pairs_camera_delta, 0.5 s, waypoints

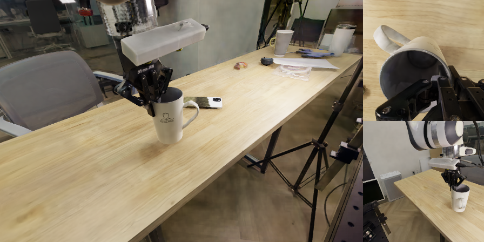R -65 -26 412, 11 78 62, -73 49 -48, 6. Camera 351, -5 -81 -58

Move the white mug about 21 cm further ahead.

position x=-114 y=-75 z=+97 rotation rx=-0.3 ry=-0.2 rz=+0.1 grip=-6
